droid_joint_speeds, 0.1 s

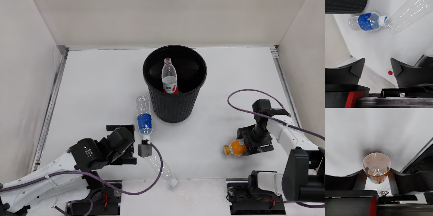R joints -3 73 39 -56 2 76, 172 -284 34, -1 -4 -100, -98 -20 2, 62. L joints -56 43 38 -52 -21 41, 167 205 128, 57 -23 -79, -82 -6 -58, 87. Camera -160 38 944, 50 1 -87, 0 -100 -1

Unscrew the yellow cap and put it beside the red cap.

[0.38, 0.08, 0.43, -0.41, -0.40, -0.20, 0.76, -0.84, 0.24, -0.06, 0.64, -0.21, 0.62, 0.00]
